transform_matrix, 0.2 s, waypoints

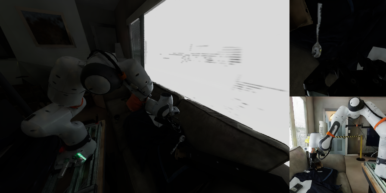R 647 -43 201, 20 -2 -98, -47 88 -11, 49. Camera 270 -455 794, 31 82 -48, 93 -36 0
matrix: -0.862 -0.467 0.196 0.647 -0.479 0.878 -0.016 -0.043 -0.165 -0.108 -0.980 0.201; gripper: 0.049

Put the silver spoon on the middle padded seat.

matrix: -0.889 -0.414 0.195 0.685 -0.423 0.906 0.000 -0.072 -0.177 -0.083 -0.981 0.185; gripper: 0.048
